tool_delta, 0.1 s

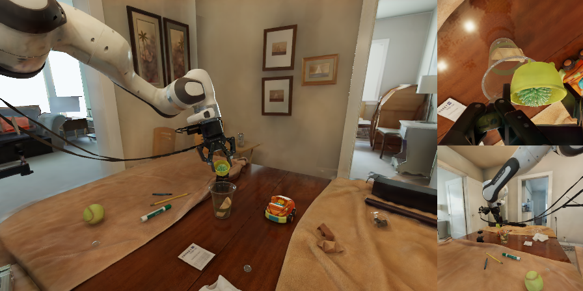R 10 276 708, 25 94 -24, 93 -17 32, 59. Camera 445, 0 27 96, 100 1 0

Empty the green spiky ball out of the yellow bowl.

R467508508503508505460
